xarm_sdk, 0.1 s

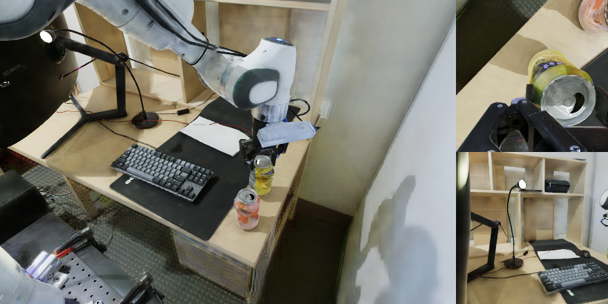R 588 -225 127, -3 0 -100, -78 63 3, 66. Camera 83 -451 629, 64 44 -64, 56 -83 -1
arm.set_servo_cartesian([587.7, -225.4, 127.3, 178.5, -1.3, -129.0])
arm.set_gripper_position(633)

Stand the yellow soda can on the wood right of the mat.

arm.set_servo_cartesian([600.0, -231.2, 111.0, 179.9, -0.1, -128.6])
arm.set_gripper_position(630)
